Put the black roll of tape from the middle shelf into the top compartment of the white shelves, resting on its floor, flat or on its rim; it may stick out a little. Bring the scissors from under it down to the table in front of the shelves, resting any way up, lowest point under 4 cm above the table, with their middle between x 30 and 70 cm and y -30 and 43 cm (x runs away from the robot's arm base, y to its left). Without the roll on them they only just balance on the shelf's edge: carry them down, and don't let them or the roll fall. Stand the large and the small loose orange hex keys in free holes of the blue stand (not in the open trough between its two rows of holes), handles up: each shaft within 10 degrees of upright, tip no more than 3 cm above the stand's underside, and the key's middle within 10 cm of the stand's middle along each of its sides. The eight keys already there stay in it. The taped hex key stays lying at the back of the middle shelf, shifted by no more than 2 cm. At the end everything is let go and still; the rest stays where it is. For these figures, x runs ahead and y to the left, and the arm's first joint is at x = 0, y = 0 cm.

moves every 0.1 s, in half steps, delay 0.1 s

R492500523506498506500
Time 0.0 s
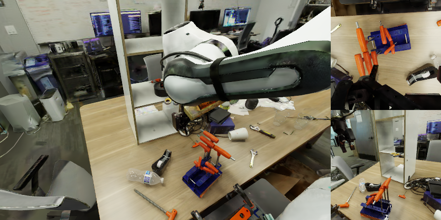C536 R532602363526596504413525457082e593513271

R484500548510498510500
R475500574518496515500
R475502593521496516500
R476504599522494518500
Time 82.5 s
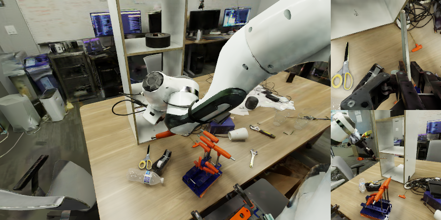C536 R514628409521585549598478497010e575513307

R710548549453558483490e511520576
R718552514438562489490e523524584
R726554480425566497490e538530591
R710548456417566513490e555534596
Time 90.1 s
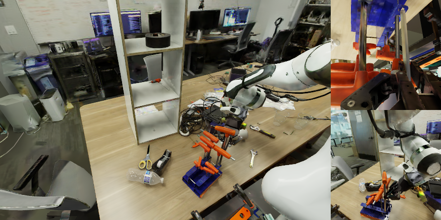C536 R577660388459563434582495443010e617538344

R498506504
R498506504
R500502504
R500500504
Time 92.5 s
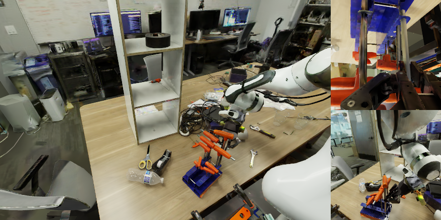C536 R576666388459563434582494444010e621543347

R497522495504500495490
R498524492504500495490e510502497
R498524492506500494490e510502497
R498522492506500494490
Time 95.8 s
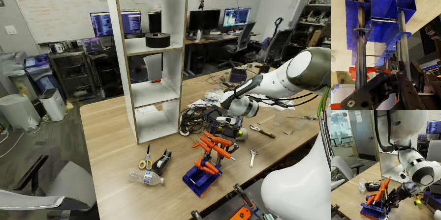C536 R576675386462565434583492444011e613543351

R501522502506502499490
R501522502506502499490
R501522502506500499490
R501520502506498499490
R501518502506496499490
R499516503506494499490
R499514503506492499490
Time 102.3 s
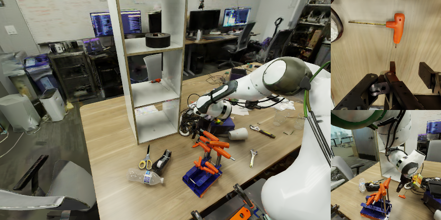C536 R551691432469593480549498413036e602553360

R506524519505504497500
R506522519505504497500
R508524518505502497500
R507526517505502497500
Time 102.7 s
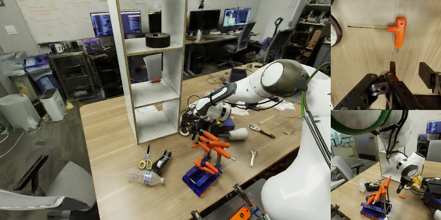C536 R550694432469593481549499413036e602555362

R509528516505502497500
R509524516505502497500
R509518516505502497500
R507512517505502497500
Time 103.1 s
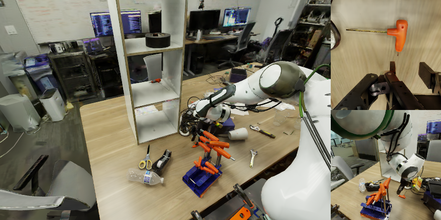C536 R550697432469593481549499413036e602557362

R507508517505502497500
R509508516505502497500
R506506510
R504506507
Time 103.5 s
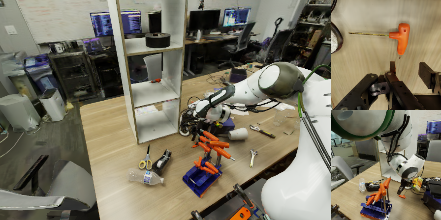C536 R551697434469594483548500412036e602557363

R502504503
hold
hold
hold
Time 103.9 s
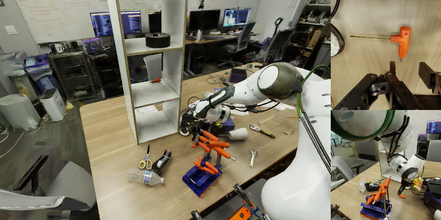C536 R551698435470594484548500412036e602558363

hold
R500514500
R498528501500502500500
R498536501
R497530502
R498526504
R498522504
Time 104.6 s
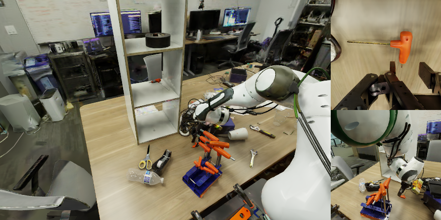C536 R551703434470594484547500412036e601561364

R500520504
R499520503
R499516503
R499516503
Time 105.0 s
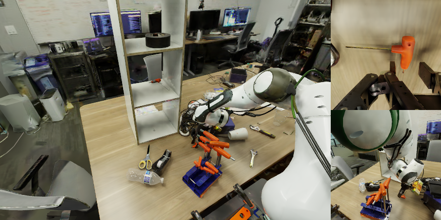C536 R551706435470594484547500412036e601563365

R499516503
R499512503
R498508501
hold
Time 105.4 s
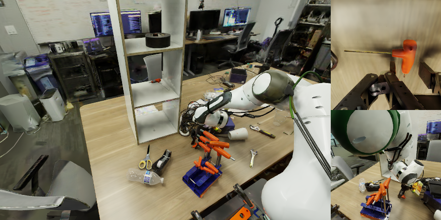C536 R551708435470594484547500412036e601564366

hold
hold
hold
R502500499500500500464
R502500499500500500464
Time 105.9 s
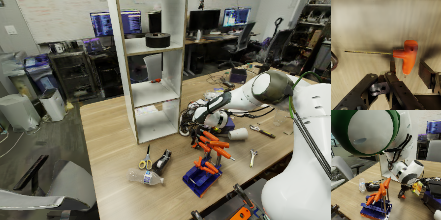C536 R551708435470594484547500412034e601565366

R502500499500500500467
R500500500500500500476
R500500500500500500484
R499500498500500500485
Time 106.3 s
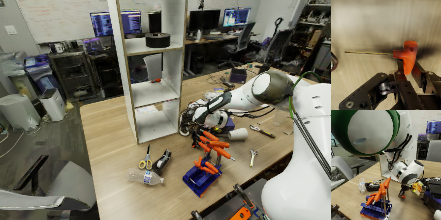C536 R551708435470594484547500412015e601565366

R499500498500500500485
R499500498500500500485
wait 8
R502480499500494500490
R506462499500488500490
R512458498500474500490
R519456496498460501490
R524462493496450500490
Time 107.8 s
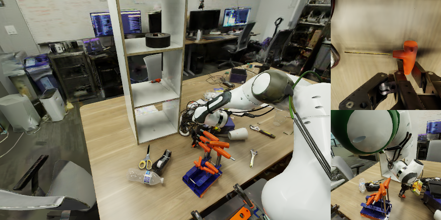C536 R552706435471594483552501414015e601564366

R524470493497446502490
R525476495497444502490
R522482494497444502490
R521484497496444505490
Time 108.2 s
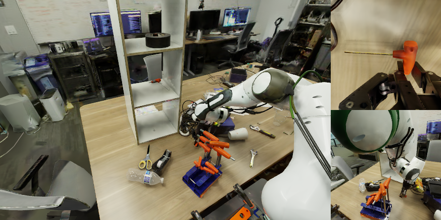C536 R556704434479595476574499433015e600564366

R518488499496444505490
R514500501496454505490
R510510501496466505490
R507516501496474505490
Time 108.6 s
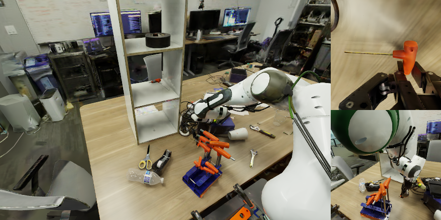C536 R558703434485595472586499450015e600564366

R504512500496484505490
R503512501496490505490
R504510502495492503490
R504512502495494503490
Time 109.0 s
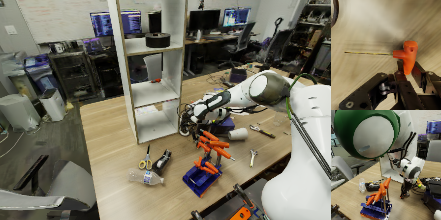C536 R558706434486595471590499456015e599567367

R504512502495494503490
R504506502497494502490
R505502501497494502490
R505498501497496502490
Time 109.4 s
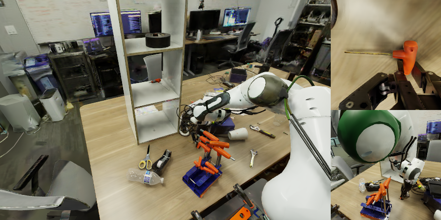C536 R558708434486594470590499456015e599569368

R507498501497496502490
R507498501497496502490
R507498501497496502490
R507498501
R504498500
hold
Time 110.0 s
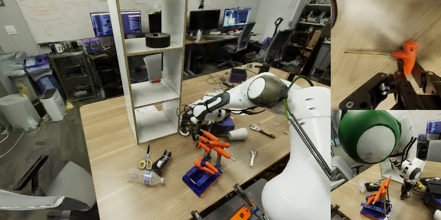C536 R559708434486594469591499457015e599570368

hold
hold
hold
hold
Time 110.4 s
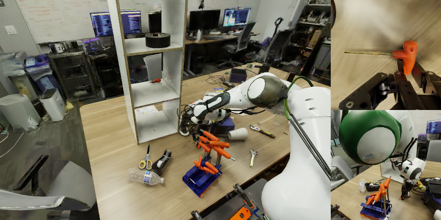C536 R559708434486594469591499458015e600570368

R496498498
R496498498
hold
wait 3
R499500498500500500519
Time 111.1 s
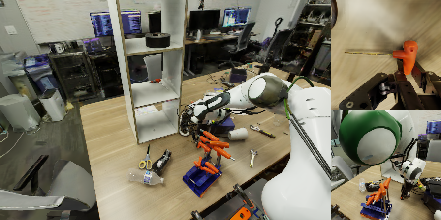C536 R559708434486594469591500458015e600570368

R499500498500500500519
R501500497500500500519
R501500497500500500511
hold
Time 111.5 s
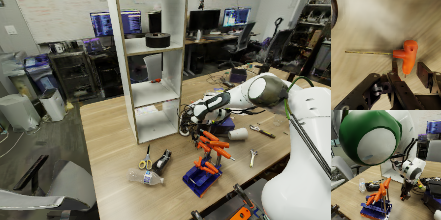C536 R559708434486594469591500458034e600570368

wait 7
R501476502
R502452503499502498500
R507428505493516495505
R513412506484528493505
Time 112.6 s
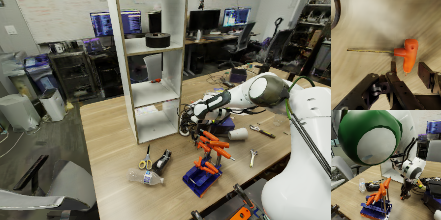C536 R559705435485594468590500457035e600568367

R514414508479540491509
R514424513476546491505
R511438515476548491509
R510448517475550489505
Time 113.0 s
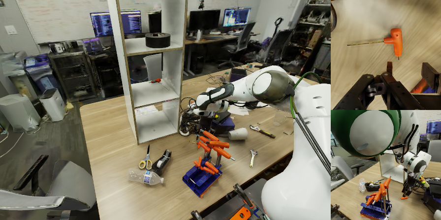C536 R561694435483591463582492444045e601565366

R508452518475550489508
R508454523475552489500
R507456524475552489509
R506458527475552489505
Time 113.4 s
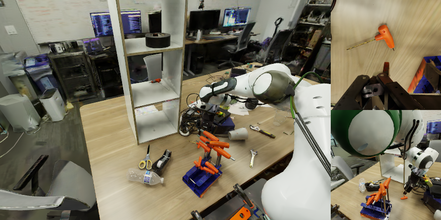C536 R564686436478587457566480427053e602565366

R504462528473550490509
R504464528473550490505
R502466529473550490509
R501466530473552490505
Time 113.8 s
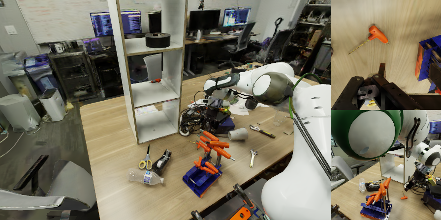C536 R567679438472583452546468417064e602566366

R501464530475552489509
R501462530475550489505
R501460530475550489509
R501460530474550492505
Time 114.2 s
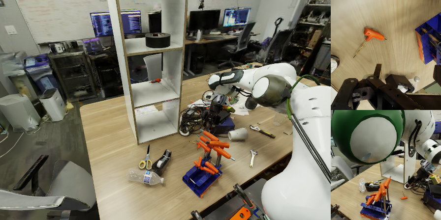C536 R568673441465579450523455413074e603569367

R501464527477548492508
R503466526477544492500
R498478522484532496500
R494488517489520497500
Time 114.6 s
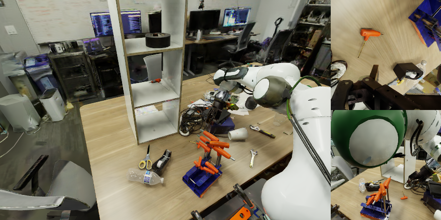C536 R570667443457576450502446416082e605570367

R489498513493510499500
R487502510496506500500
R487502510496506500500
R485500511497506499500
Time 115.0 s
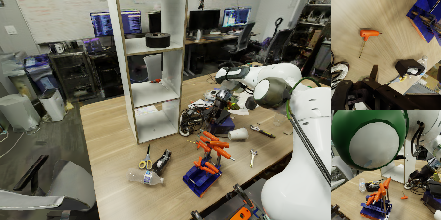C536 R571666444455574450498443418082e605571367

R490500510
R494502506
R498500504
hold
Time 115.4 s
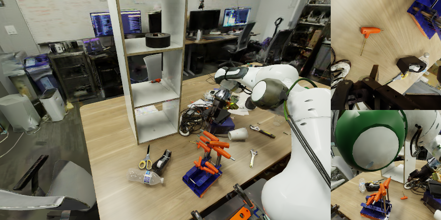C536 R569666445455574451496443418082e604572368

hold
hold
hold
hold
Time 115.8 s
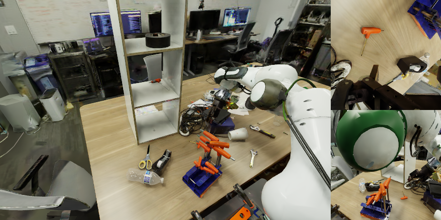C536 R569666445455574451495443418082e603572368

R496502498498502501500e502500499
R488504491494506501500e500500500
R473508485488514502500e497498499
R459514477480524502500e496496500
R445520469472532500500e491492500
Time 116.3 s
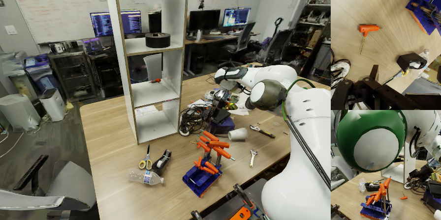C536 R566667444450571450491439421082e603573368

R433526460464540497500e488488500
R425530458456550495500e486484499
R421532458449558492500e485480497
R422534460443564489500e484476496
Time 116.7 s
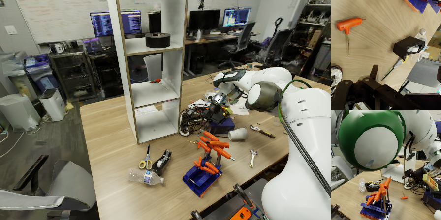C536 R556669440440561448478425438082e602574368

R426534459436570488500e481472495
R434534462428576486500e481468495
R446536466422580485500e480464493
R458536471416582481500e481458490
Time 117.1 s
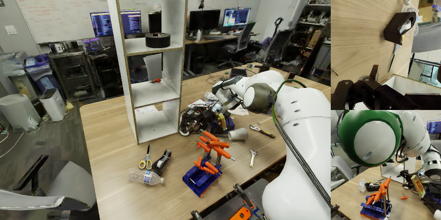C536 R544674436423545455460411479082e599574369

R471536477411584482500e480454489
R485534481407586482500e477450488
R500536484405588483500e476444486
R517538486406586485500e476442486
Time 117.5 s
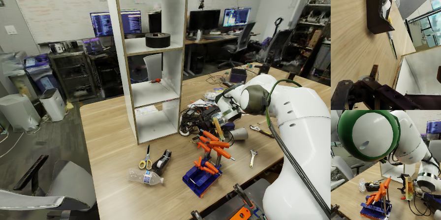C536 R539682437408531477462420546082e596573369

R532538487407586486500e478442485
R543538487408584488500e478442485
R554538485412582491500e477444483
R561536481418578494500e478446485
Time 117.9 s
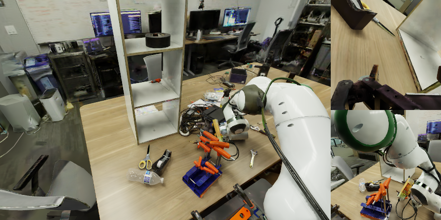C536 R544689439404529502486447584082e593571369

R565534477425572497500e478448485
R563530473433566499500e480452486
R559526471440558500500e482456485
R551520469450548501500e485458486
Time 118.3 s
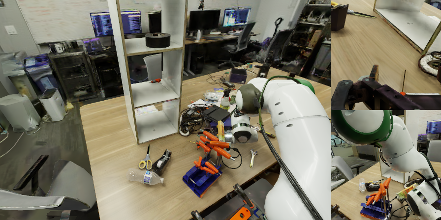C536 R554695441409532526520479596082e591569368

R539512468459538500500e486460487
R524506470469526499500e489462488
R509500472479516496500e491466489
R500498472486508496500
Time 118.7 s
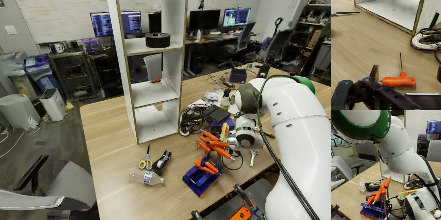C536 R562698440414536538539496592082e590567368

R494496473488504495500
R493496472489504497500
R494498473491502496500
R496498472491502496500
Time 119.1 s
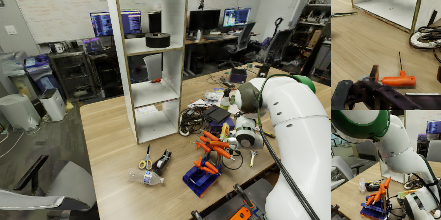C536 R562698440415536538540497592082e590566367

R495498475493502495500
R495496480495502499500
R495496487
R497498495
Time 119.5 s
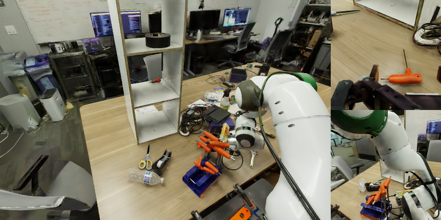C536 R561697437416539538541500591082e589564366

hold
R502502503
R502502503
R502502503
R502502503
R502502503
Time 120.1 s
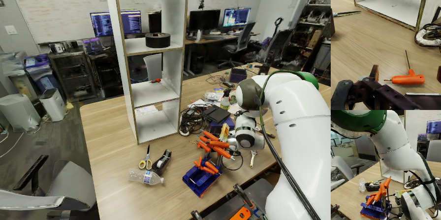C536 R561697436416539538541500591082e589563366

R502504503
R499504503
R499504503
R498504501
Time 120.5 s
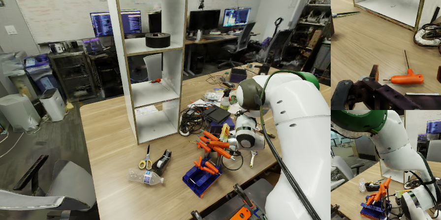C536 R561697436416539538542500591082e590563366

R498504501
R500506500
R500506500
R500506500
R500506500
R500504500
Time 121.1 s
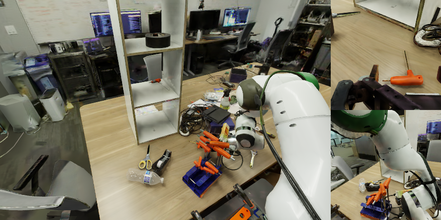C536 R561697437416539538541500591082e590563366

hold
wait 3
R486510503
R476520507
R473526509
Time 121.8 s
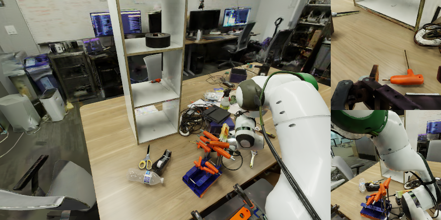C536 R560698437416539538541500591082e589564367

R476532511
R484536512501504497500
R489534513501506497500
R493526511501506497500
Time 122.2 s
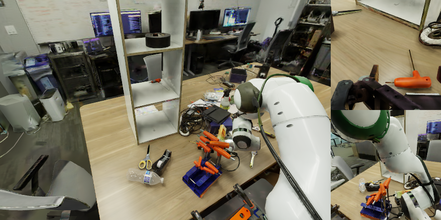C536 R557701437415538536540501592082e589567368

R496524509
R498522508
R499522510
R498522508
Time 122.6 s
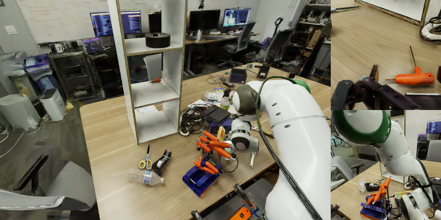C536 R556705437415538537540502591082e589570368

R498522508
R498518508
R498512508
R498508508
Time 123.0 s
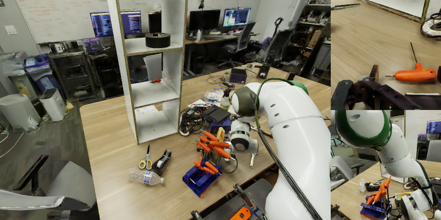C536 R556707437415539537540502591082e589571369

R499506507
R499504507
R499504507
R498504504
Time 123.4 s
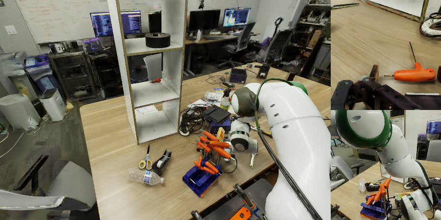C536 R557707438416539538541501591082e588572369

R498504501
hold
hold
hold
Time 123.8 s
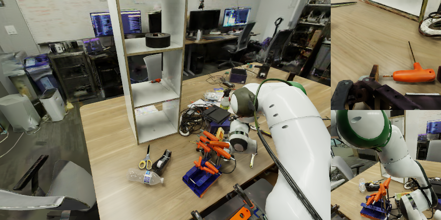C536 R556708439416539539542500591082e588572369

hold
hold
R502498499500500500473
R502498499500500500473
R502498499500500500475
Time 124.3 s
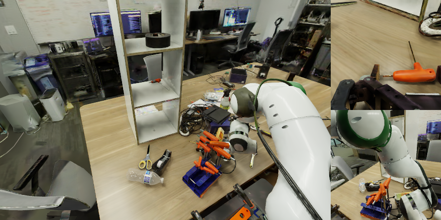C536 R556708439416539539542500591075e588572369

R502500496500500500484
R502498496500500500485
R502498496500500500485
R502498496500500500485
R502498496
R502498496
R502498496
R502498496
R502498496
R502498496
R502498496
hold
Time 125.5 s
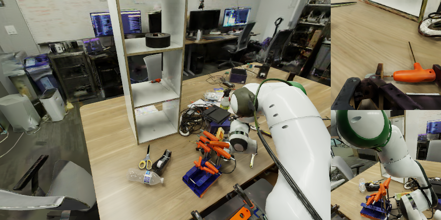C536 R556707439416539539542500591070e588572369

hold
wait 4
R498478501
R499458503
R519426512
